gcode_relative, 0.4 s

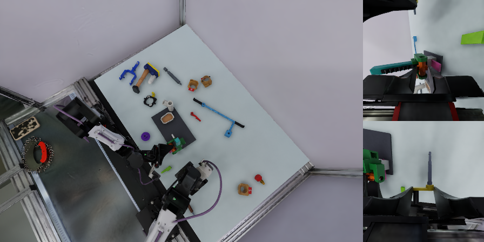R 221 -224 97, 49 8 -87, 12 -99 -3, 60. L 220 -61 75, 77 -54 -33, -37 3 -93, 31. Camera 217 -169 955, 15 21 -97, 81 -59 0

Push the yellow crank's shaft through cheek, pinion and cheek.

T1 G91 G1 X15.8 Y-30.4 Z1.7 A6.4 B-1.5 C22.0 S47.5
T2 G91 G1 X0.0 Y0.0 Z0.0 A0.0 B0.0 C0.0 S18.5
